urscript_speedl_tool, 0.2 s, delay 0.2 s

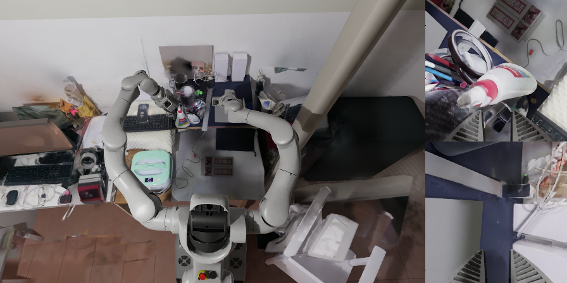R 87 1138 974, -3 64 77, -6 -77 63, 28. L -212 1123 852, 29 93 24, -73 37 -57, 33. Camera 1597, 0 87 49, 100 0 0

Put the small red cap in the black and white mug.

speedl(in_tool([0.000, 0.000, 0.000, 0.00, 0.00, 0.00]), a=5) # right
rq_move(191) # right
speedl(in_tool([0.002, 0.003, -0.143, 0.00, 0.00, 0.00]), a=5) # left
rq_move(182) # left
